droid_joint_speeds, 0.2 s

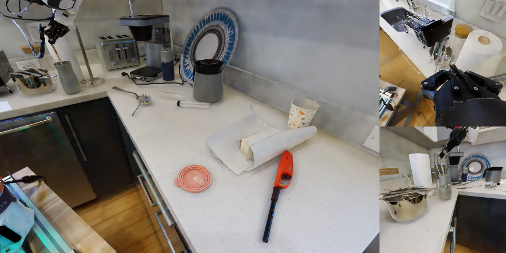R joints 4 16 31 -93 40 114 91, 497 489 261, -24 69 -69, 95 30 -3, 7. Camera 71 -605 410, 68 47 -56, 56 -83 -2

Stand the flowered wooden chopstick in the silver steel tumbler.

[0.01, 0.03, -0.01, -0.09, 0.00, 0.08, -0.07, 1.00]
